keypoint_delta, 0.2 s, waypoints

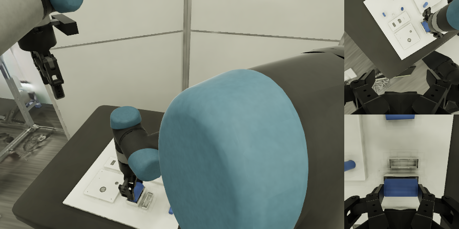R -118 644 470, -1 100 1, -32 0 -95, 55. L -295 297 510, -1 100 -1, 63 0 -78, 85. Camera 700, 0 60 80, 100 0 0

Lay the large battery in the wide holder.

R501503500487501462513501538 L500500500
